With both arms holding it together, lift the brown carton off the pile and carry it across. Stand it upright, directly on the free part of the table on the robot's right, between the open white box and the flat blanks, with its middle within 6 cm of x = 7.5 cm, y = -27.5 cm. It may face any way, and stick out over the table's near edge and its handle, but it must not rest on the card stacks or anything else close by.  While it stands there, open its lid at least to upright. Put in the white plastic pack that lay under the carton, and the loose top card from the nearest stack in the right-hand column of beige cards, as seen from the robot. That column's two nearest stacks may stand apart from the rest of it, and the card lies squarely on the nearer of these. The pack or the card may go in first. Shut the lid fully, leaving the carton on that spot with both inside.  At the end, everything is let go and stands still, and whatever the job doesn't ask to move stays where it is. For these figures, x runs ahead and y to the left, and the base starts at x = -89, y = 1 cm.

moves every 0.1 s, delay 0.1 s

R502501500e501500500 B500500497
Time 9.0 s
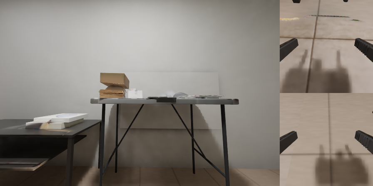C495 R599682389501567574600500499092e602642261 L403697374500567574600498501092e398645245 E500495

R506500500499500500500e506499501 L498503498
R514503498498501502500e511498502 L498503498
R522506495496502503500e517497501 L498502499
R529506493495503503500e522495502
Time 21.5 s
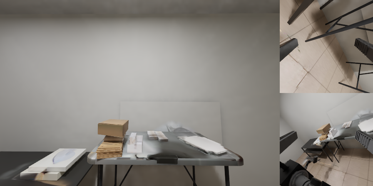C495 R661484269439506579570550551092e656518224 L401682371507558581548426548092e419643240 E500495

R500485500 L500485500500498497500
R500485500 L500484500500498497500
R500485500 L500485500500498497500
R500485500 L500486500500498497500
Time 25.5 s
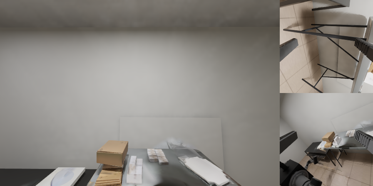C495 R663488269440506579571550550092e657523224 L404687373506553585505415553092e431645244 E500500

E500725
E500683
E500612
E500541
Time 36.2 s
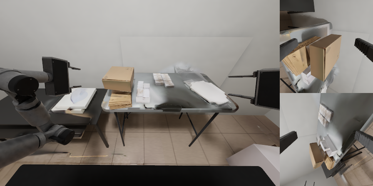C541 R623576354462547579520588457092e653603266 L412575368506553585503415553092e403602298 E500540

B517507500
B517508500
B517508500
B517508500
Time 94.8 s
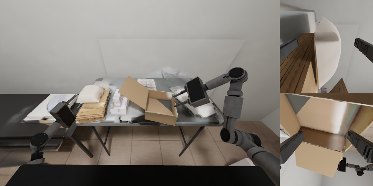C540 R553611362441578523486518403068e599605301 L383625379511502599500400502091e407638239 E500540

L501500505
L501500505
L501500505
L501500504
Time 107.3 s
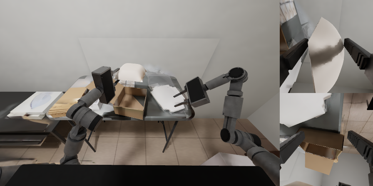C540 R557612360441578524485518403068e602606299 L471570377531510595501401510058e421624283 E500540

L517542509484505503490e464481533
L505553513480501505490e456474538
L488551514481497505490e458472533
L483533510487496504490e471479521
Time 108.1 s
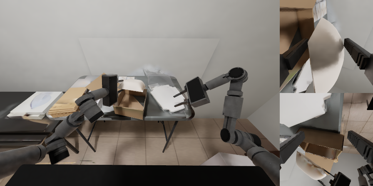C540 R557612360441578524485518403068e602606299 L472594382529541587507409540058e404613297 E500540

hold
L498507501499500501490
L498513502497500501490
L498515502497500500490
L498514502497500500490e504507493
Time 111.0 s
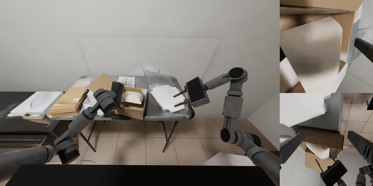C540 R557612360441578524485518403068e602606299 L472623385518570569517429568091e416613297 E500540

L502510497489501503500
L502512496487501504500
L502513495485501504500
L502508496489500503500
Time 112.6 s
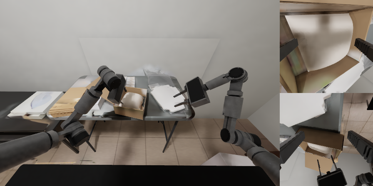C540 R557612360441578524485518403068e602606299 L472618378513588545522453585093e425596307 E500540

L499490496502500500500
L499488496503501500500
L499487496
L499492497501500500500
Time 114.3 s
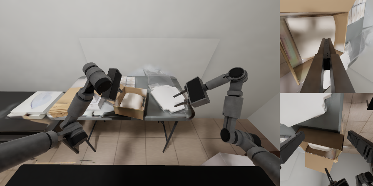C540 R557612360441578524485518403068e602606299 L470603374516580558520440577000e424597307 E500540

L499505497498502500500e498501500
L499509495495505499500e495503499
L499513493494508498500e492505499
L499515490494510498500e488507498
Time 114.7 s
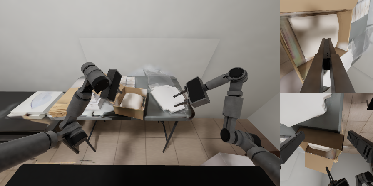C540 R557612360441578524485518403068e602606299 L470605372520582553524443579000e422597307 E500540

L499516487493512497500e486508498
L499515485492514495500e484509497
L499513482493515493500e482509496
L498510480494517492500e480510495
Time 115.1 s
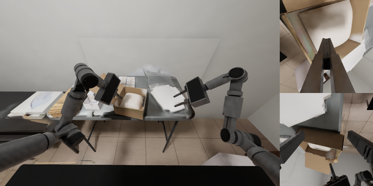C540 R557612360441578524485518403068e602606299 L470611366533586539536450579000e416600306 E500540

L498506478495518491500e479510494
L498501477497518490500e478510494
L496496476499519488500e477510493
L495491475500519487500e477510492
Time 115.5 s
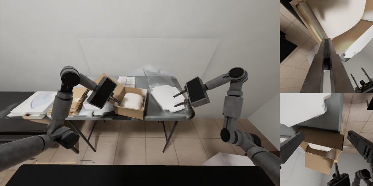C540 R557612360441578524485518403068e602606299 L469613356556580520551447568000e406605303 E500540

L494486474502518487500e477509491
L493481473505518486500e477509490
L491478473507517485500e477509489
L489475474508516485500e478507489
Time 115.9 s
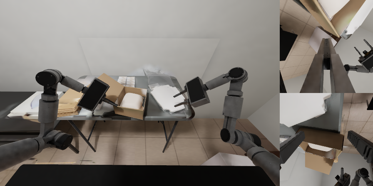C540 R557612360441578524485518403068e602606299 L466606346573568508555434551000e398608300 E500540

L488473474510515486500e479506490
L487473474511514487500e480505490
L486473474511513487500e481504490
L487474475511511488500e483504490
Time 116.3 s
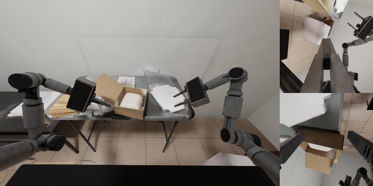C540 R557612360441578524485518403068e602606299 L461594335586550499549417528000e389611295 E500540

L487476476511509490500e485503491
L488478479510508491500e487502492
L490482482509507492500e489501494
L491486485507505494500e491501495
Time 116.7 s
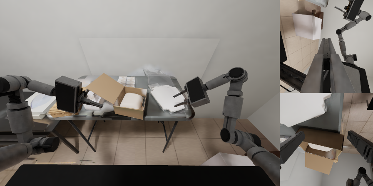C540 R557612360441578524485518403068e602606299 L456584325592537493538408508000e383612292 E500540

L493490488505504496500e493500497
L497494493503502498500e496500498
L499498498e498500500
hold
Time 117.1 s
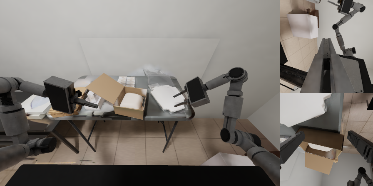C540 R557612360441578524485518403068e602606300 L454580321594533491533406500000e381612291 E500540

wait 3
B503502500
B507504500
B512507500
B515509500
B516510500
B516510500
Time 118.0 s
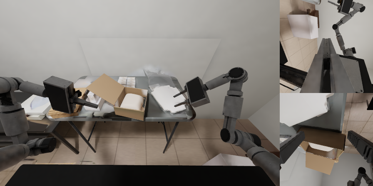C541 R556614361441578523486518403068e602607300 L452582320594533493533406501000e380614289 E500540

B516509500
B516509500
B517509500
B517510500
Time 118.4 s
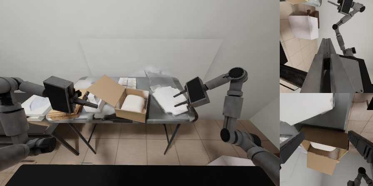C541 R555613362441578523485518403068e600607301 L451581322594533492533406501000e379613291 E500540

B517510500
B516510500
B516510500
B516509500
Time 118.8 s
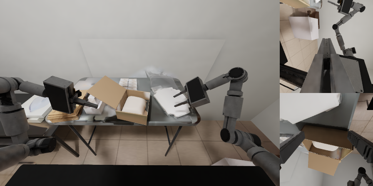C541 R556613359441578524485518403068e601607299 L452581320594533492533406500000e380613289 E500540

B516509500
B516510500
B516510500
B517510500
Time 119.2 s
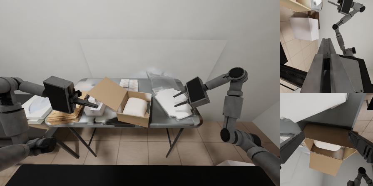C540 R557610361441578524485518403068e602604300 L453578322594533491533406500000e380610291 E500540

B517510500
B517510500
B516510500
B516509500
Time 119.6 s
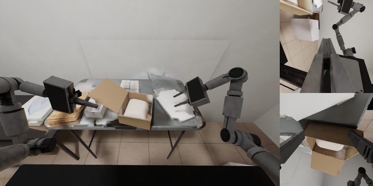C540 R560613360442578524484518403068e604607298 L456581321594533491533406500000e383613291 E500540

B516509500
B516509500
B516510500
B516510500
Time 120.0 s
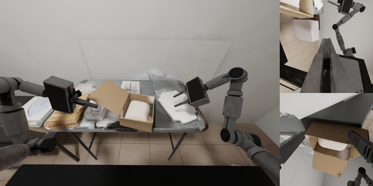C540 R558613363442578524485518403068e603607303 L454582325594533491533406500000e381614294 E500540

B517510500
B517510500
B517510500
B516510500
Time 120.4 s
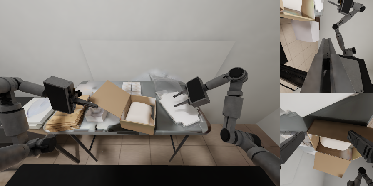C541 R556612359442578524484518403068e601606298 L452580320594533491533406500000e379612289 E500540

B516509500
B516509500
B516509500
B516510500
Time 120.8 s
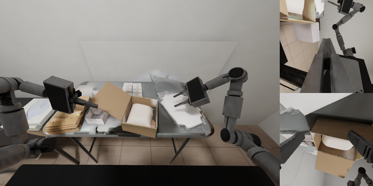C539 R558610361441578524485518403068e603603300 L454578322594533492533406500000e381610291 E500540

B516510500
B517510500
B517510500
B517510500
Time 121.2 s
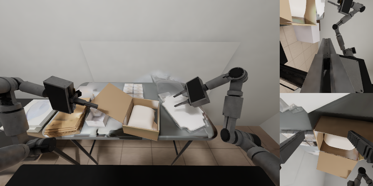C540 R556611361441578524485518403068e601605301 L452579322594533492533406500000e380611291 E500540

B516510500
B516509500
B516509500
B516509500
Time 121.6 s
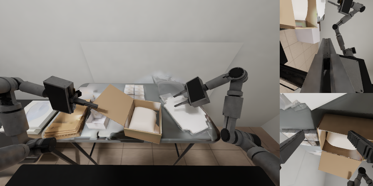C540 R555611361441578523485518403068e601605301 L452580322594533492533406500000e379611290 E500540

B516510500
B516510500
B516510500
B517510500
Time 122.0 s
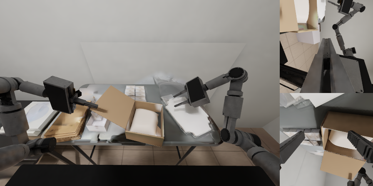C541 R555607361441578523485518403068e600601300 L451576321594533492533406500000e379608290 E500540

B517509500
B517509500
B516509500
B516510500
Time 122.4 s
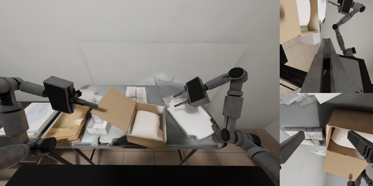C540 R556611363441578523486518403068e602605302 L453579322594533493533406501000e380611290 E500540

B516510500
B516510500
B516510500
B516510500
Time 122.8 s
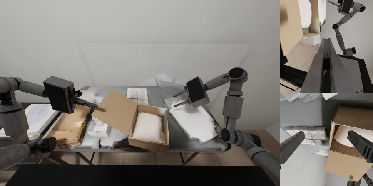C540 R558612356441578523485518403068e603605295 L454580316594533492533406501000e381612285 E500540

B516510500
B517509500
B517509500
B517509500
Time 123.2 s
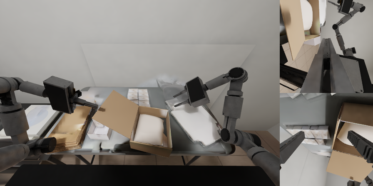C540 R556612361441578523486518403068e602606301 L452580321594533493533406501000e380612289 E500540

B516510500
B516510500
B516510500
B516510500
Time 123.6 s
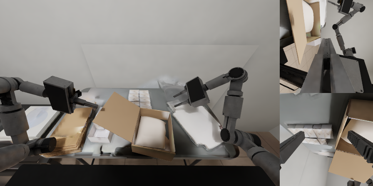C540 R557612360441578523486518403068e603606300 L454581320594533493533406501000e381613288 E500540

B516510500
B516509500
B516509500
B517509500
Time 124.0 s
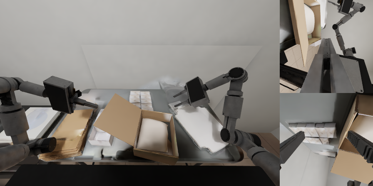C540 R554614364442578524484518403068e599608302 L450583325594533491533406500000e377615295 E500540

B517510500
B517510500
B516510500
B516510500
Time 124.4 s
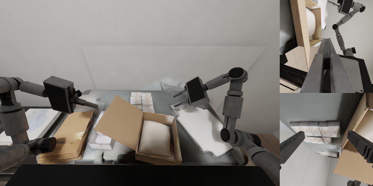C540 R556612361441578523486518403068e602606300 L453580321594533492533406501000e380612290 E500540

B512507500
B508505500
hold
hold
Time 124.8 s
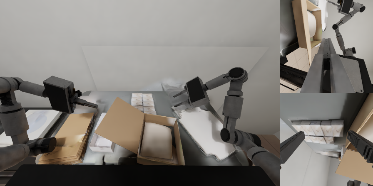C540 R557615362441578523486518403068e602608302 L454583322594533492533406501000e381615291 E500540

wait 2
R491504501499499499500e496499501
R469514502496495497500e487495505
R446527502493491495500e478491510
R436538500491489492500e472487512
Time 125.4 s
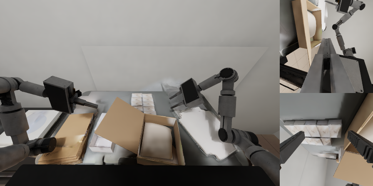C540 R549620362443580516491514401068e599607302 L454583322594533492533406501000e381615291 E500540

R442543497491490489500e470485511
R457539497494493489500e475486509
R475525498497496493500e484491505
R491509499499499497500e493496502
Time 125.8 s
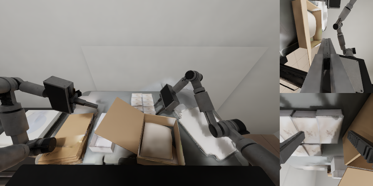C540 R527636361454589500505503400068e589603306 L454583322594533492533406501000e381615290 E500540

R498501500
hold
hold
hold
R495503499500500500460 L500506500
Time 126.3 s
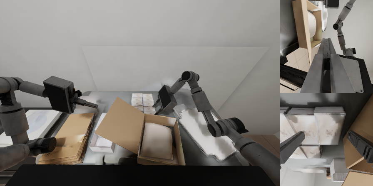C540 R526637361455589500505502400068e587602307 L454583322594533492533406501000e381615290 E500540

R489506497500500500460 L501510500
R487507496500500500468 L501512499
R488506496500500500482 L501512500
R488506496500499500494 L501512500
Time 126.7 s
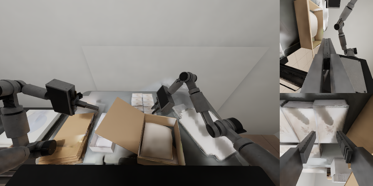C540 R522639360455589500505503400032e585602306 L454587322594533492533406501000e382617288 E500540

R488506497e486504495 L501511500
R491507498e486505494 L501511500
R494509498 L500510500
R497508499 L500509500
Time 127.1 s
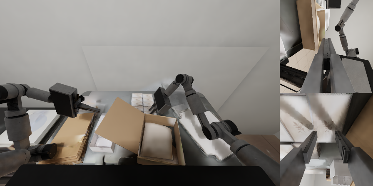C540 R518641359455589500505503400028e581604304 L454591322594533492533406500000e383620286 E500540

R499507500 L501508500
R506504500 L501509500
R512501501 L500509500
R514501501 L500509500
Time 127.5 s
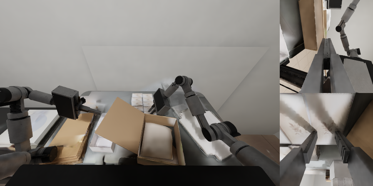C540 R518643359455589500506503400028e581605304 L454595322594533492533406500000e383622284 E500540

R514501501e502504497 L501509500
R513501501e500504497 L501509500
R512501501 L501508499
R509500500 L500506500
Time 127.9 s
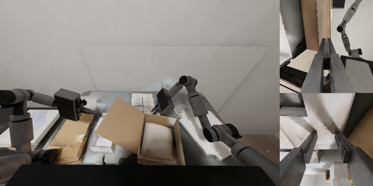C540 R524643360454589500506503400028e583606303 L455598322594533492533406500000e384623282 E500540

R505497500 L500506500
R502493500 L500506500
R501493500 L500505500
R504497500500500500537 L501504500
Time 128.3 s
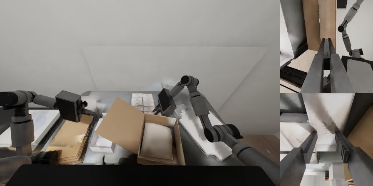C540 R526642359455589499506503400028e584606303 L455601322594533492533406500000e385625280 E500540

R506499501500500500538 L501504500
R507500501500500500527e497501498 L500504500
R506500500500500500514e496502498 L500503500
R504500500 L500502500
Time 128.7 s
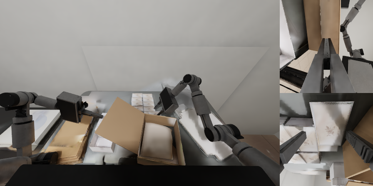C540 R529641360455589501505503400064e584606303 L455602322594533492533406500000e385625280 E500540

R504500500 L500502500
R505500500 L500502500
R504500500 L500503500
R504500500 L500502500
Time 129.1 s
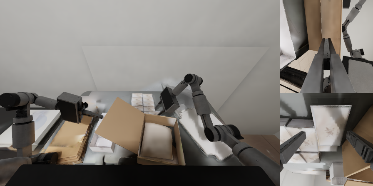C540 R530641360455589500506503400065e584606303 L455603322594533492533406500000e385625279 E500540

R503500500 L500502500
R503500500 L501502500
R504500500 L500502500
R504500500e496501499 L500502500
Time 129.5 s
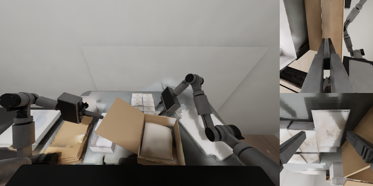C540 R532641360455589500506503400065e585606303 L455603322594533492533406500000e385626279 E500540

R504500501e495501498 L500503500
R503500500 L500502500
R503500500 L500502500
R503500500 L500502500
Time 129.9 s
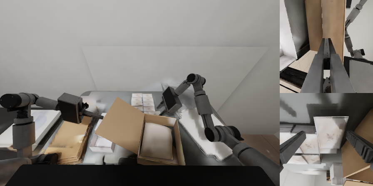C540 R534641361455589500505503400065e584606303 L455604322594533493533406500000e385626278 E500540

hold
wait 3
R501503499
R501504498499500500500
R501505498
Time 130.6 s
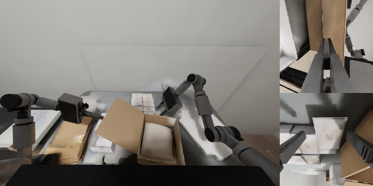C540 R534641360455589500506503400065e585607303 L455604322594533493533406500000e385626278 E500540

R501504498499500500500
R501504498
R502504498499499500500
R501504498
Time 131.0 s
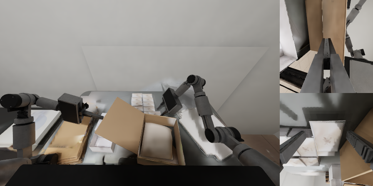C540 R534643359455589499506502400065e585607302 L455604322594533493533406500000e385626278 E500540

R501504499
R501504499499500500500
R501503499e495500499
R500503499e494500499
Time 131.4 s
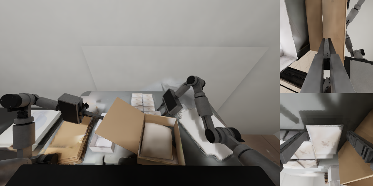C540 R535644359455589497507500400065e585608302 L455604322594533493533406500000e385626278 E500540

R500505499
R500505500
R500503500
R500501500500500500495
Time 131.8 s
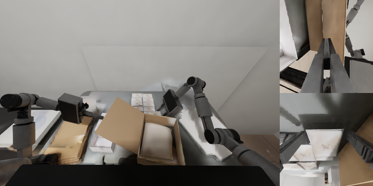C540 R535646358455589497506500400065e584609301 L455604322594533493533406500000e385626278 E500540

R500500500500500500495
R500500500500500500495
R500500500500500500495
R500500500500500500495
